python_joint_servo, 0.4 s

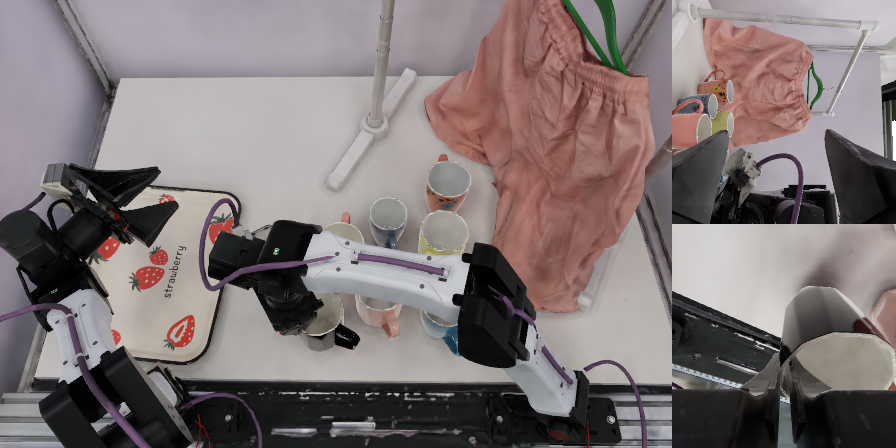R joints 72 124 115 -72 9 43, 126 106 112, 17 9 -98, 50 -87 1, 7. L joints 38 60 28 30 73 -89, 278 303 268, 82 -57 -1, 1 0 100, 83. Camera -170 17 948, 50 3 -87, 1 -100 -3
right.servo_j([1.262, 2.168, 2.005, -1.264, 0.151, 0.752])
right.gripper.move(0.007)
left.servo_j([0.665, 1.048, 0.488, 0.532, 1.270, -1.546])
left.gripper.move(0.083)

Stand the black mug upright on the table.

right.servo_j([1.263, 2.155, 1.932, -1.199, 0.152, 0.759])
right.gripper.move(0.000)
